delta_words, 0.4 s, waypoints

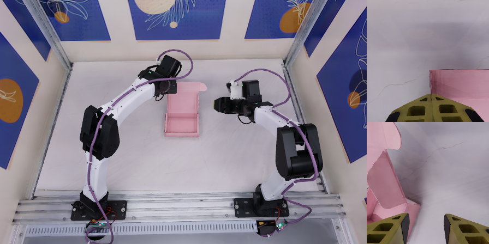R 149 844 588, -57 63 52, 82 47 33, 35. L -80 799 653, 0 79 61, 100 1 -2, 0. Camera 955, 0 86 51, 100 0 0

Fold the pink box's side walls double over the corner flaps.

R left 16 up 27 away 29 tipaway 4 ccw 14 tipleft 13 open 1 L tipaway 0 close 1
